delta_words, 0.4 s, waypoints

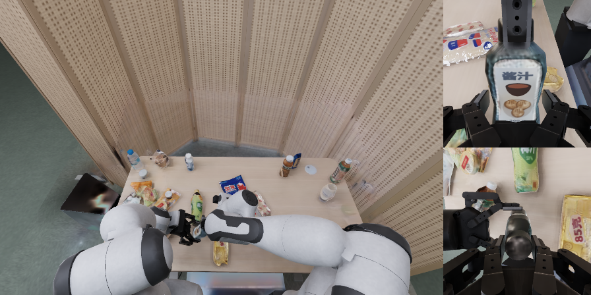R -65 961 346, -50 86 0, 86 50 0, 35. L -111 1034 347, 77 64 0, 0 0 -100, 70. Camera 1157, 0 76 65, 100 0 0

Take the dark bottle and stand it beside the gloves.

R right 124 near 33 tipright 20 close 20 L left 69 up 44 away 1 tipnear 3 ccw 5 tipleft 6 open 15
